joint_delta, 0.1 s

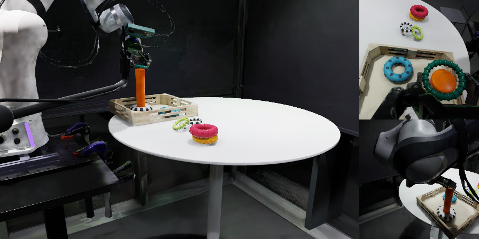R joints 34 46 13 -74 -39 72 -46, 515 262 204, -9 -81 -58, -98 -2 19, 64. Camera -48 -1037 359, 49 83 -27, 86 -50 0

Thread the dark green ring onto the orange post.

R498495501487502506506459
